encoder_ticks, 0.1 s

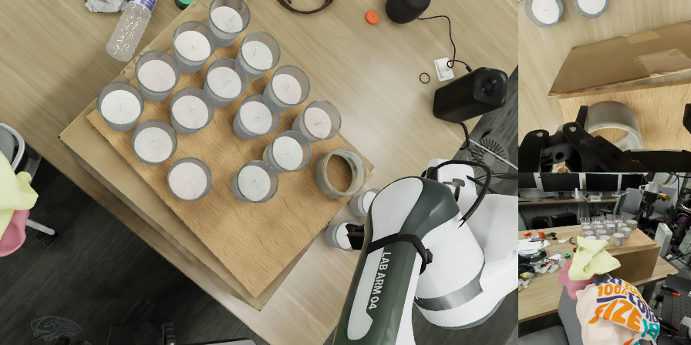R joints -17 14 -27 -106 17 118 -89, 480 -384 342, 14 12 -98, -60 80 1, 80. Camera 447 12 1114, 12 -25 -96, -1 -97 26
1856,2203,1739,840,2246,3389,1040,80

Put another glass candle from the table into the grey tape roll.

1782,2318,1748,894,2309,3412,852,80
